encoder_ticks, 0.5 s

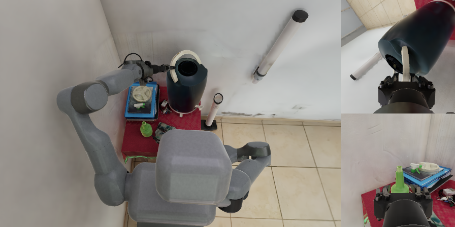R joints -15 47 -73 114 49 6 28, 372 134 159, 52 79 -31, 83 -55 -1, 64. L joints -79 -76 138 -89 5 -10 -31, 660 31 469, 52 -70 -49, 36 70 -62, 32. Camera -43 2 1305, 44 3 -90, 5 -100 0
1877,2583,1215,3341,2608,2114,2365,64,1151,1182,3617,1034,2103,1935,1694,32

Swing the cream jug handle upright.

1877,2583,1215,3341,2608,2114,2365,65,1108,1159,3584,1044,2295,1925,1716,31
